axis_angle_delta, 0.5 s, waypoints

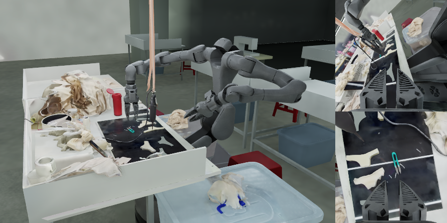R 540 -249 57, 4 10 -99, 99 -11 3, 45. L 288 145 169, 42 -67 -61, -82 0 -57, 37. Camera 958 1626 803, -32 -88 -34, -94 34 0

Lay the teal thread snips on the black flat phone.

right position: 3.6 7.5 1.0; rotation: -0.36 0.08 0.93 16.5; gripper: 4.6
left position: 0.0 0.0 0.0; rotation: 0.95 -0.14 -0.28 0.1; gripper: 4.0
